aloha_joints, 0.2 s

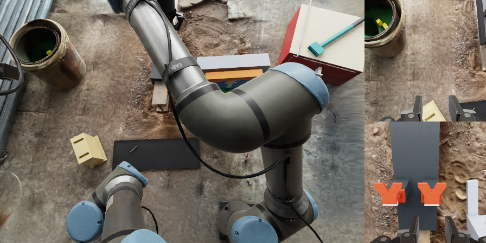R joints -57 -131 -47 -100 97 33, 671 66 223, -16 0 -99, -1 -100 0, 35. L joints -37 -63 -99 -96 76 51, 359 390 436, 34 0 -94, 0 -100 0, 35. Camera 159 -57 831, 27 6 -96, 8 -100 -4
[-0.653, -1.094, -1.727, -1.682, 1.326, 0.884, 0.40, -0.997, -2.291, -0.821, -1.745, 1.690, 0.584, 0.39]

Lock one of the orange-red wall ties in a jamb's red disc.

[-0.653, -1.094, -1.727, -1.682, 1.326, 0.884, 0.41, -1.011, -2.330, -0.828, -1.710, 1.705, 0.568, 0.39]
